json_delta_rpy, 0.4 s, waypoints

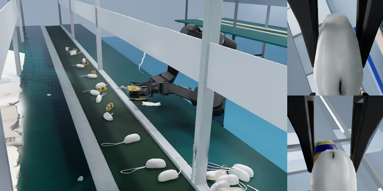R 480 10 209, 30 86 41, -21 -36 91, 29. L 474 49 223, 83 -56 -6, 17 36 -92, 33. Camera 1038 1681 808, -33 -88 -34, -94 35 0

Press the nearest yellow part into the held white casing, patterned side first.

{"right": {"position": {"x": -0.8, "y": 1.0, "z": 1.5}, "rotation": {"roll": -0.2, "pitch": -0.3, "yaw": 0.5}, "grip": 0.16}, "left": {"position": {"x": -1.7, "y": -2.2, "z": 0.5}, "rotation": {"roll": 0.4, "pitch": 1.5, "yaw": -4.0}}}
